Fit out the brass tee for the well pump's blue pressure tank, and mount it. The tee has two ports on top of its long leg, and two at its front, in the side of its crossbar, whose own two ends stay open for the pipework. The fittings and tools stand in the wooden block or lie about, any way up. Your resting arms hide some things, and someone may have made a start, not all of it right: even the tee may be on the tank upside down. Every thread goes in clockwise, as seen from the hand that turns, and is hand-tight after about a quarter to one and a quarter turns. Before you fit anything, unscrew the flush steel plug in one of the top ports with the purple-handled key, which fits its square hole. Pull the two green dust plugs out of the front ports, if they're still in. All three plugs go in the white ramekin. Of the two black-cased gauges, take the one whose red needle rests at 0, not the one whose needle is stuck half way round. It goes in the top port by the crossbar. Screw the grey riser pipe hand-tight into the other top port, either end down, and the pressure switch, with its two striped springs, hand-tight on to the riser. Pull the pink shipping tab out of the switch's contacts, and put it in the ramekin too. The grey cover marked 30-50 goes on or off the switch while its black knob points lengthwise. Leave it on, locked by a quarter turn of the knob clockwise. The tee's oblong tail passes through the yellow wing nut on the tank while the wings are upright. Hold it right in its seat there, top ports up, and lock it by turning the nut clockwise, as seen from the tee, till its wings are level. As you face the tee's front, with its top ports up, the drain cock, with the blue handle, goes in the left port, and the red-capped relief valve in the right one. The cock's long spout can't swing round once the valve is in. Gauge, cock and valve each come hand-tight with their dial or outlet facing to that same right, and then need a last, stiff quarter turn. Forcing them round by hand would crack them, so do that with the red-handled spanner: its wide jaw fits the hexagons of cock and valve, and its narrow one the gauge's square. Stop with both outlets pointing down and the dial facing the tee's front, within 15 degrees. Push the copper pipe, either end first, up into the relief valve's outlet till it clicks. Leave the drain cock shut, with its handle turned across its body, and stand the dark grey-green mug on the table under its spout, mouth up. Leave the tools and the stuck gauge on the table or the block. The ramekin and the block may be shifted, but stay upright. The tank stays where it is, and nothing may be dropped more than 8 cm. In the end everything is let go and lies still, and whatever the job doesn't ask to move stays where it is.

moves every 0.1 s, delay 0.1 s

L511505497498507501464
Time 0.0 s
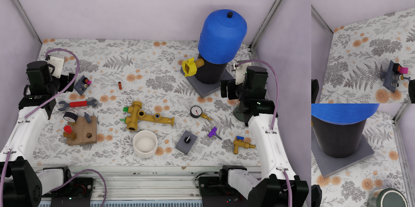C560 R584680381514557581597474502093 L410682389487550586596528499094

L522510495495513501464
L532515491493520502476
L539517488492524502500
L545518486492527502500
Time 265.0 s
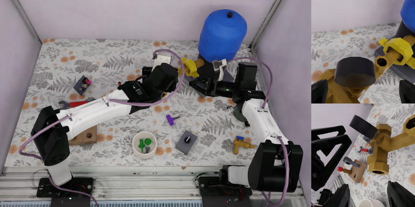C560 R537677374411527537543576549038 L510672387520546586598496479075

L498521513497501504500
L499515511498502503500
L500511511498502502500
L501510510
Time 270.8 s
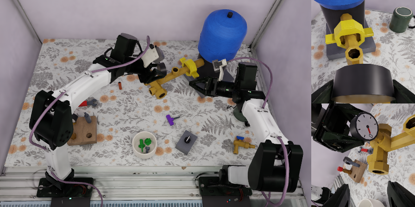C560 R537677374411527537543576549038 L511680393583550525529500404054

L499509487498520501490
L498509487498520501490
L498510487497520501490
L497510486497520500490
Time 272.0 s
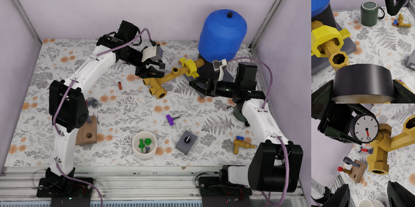C560 R537677374411527537543576549038 L511680392586550494492501400054

L500503500500506497490
L500503499500505497490
L500503499501504497490
L500503499501503497490
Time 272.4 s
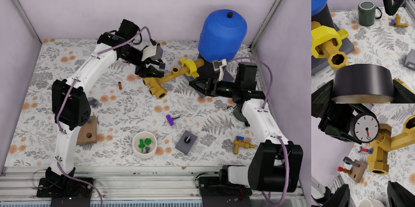C560 R537677374411527537543576549038 L511680393586550491490500401054

L500503499501503497490
L500503499501503497490
L500503499501503497490
L500503499500503497490
L500503500
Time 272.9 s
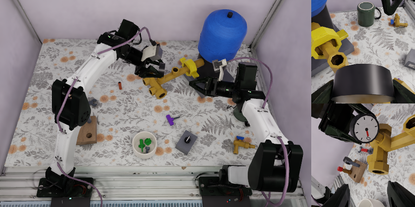C560 R537677374411527537543576549038 L511680392586549490488501401054

L501502500
L501503500
L502502500
L502502500
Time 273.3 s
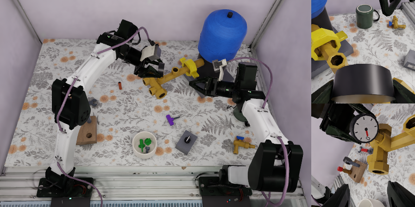C560 R537677374411527537543576549038 L511680392587547489487501401054

L502503500
L501502500
R504511490498497495505 L500501500
R507522480496493490505 L499500501
R508522479496493489500
R514520480499491486500
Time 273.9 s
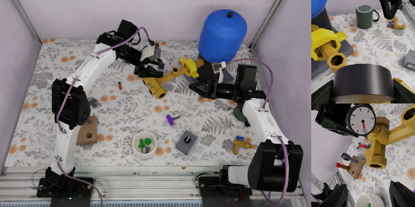C560 R538680372411531534544576548042 L511680392587547489487501401054

R519518480502490484500
R526518481504487481500
R530520479504485478500
R532523476504483477500
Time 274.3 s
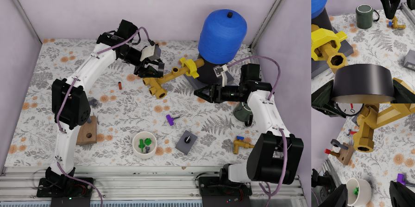C560 R544684369414543528551568553042 L511680392587547489487501401054

R533524473504482476500
R534525471503481476500 L499500500500500500523
R535525471503481475500 L499500500500500500523
R535525472502481475500 L494499498499501501522
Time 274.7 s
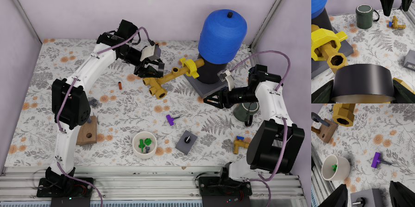C560 R555691365422559521557553563042 L511680393587547489486502401064

R536525473502481475500 L487494492496501502500
R537525474501481475500 L481483497497498501500
R538525475501481475500 L477475505499496499500
R539525475500482475500 L477470512501490499500
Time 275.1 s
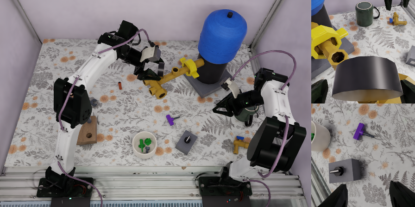C560 R565698360435575513557536573042 L510682394587548489485504401075

R539525474500482475500 L480467514502486498500
R539526473499483475500 L488468506500481499500
R538527471499483475500 L491464501500476499500
R538527471500483475500 L491461499501471499500
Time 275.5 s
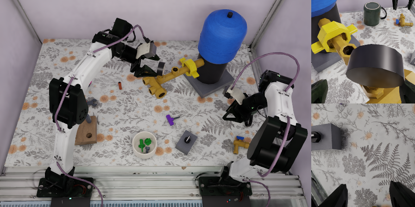C560 R577705356453588508553521582042 L506681397588548496494502400075

R539525473501482474500 L494459495501468499500
R539524474501483475500 L496459494501467497468
R538524474500484475500 L499461493501467497468
R536524473499485477500 L499465494500467496479
